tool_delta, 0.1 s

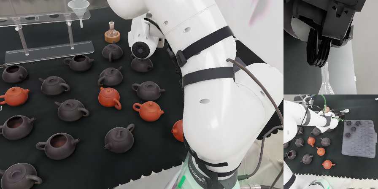R 24 672 1071, -16 50 85, -98 -1 -18, 67, tips -11 -85 261, -13 10 267, -38 -48 187, -55 -49 184, -73 -50 175. Camera 724, 2 70 71, 100 -4 0

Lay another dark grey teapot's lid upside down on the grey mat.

R499502499500500500505t500501500i500500500
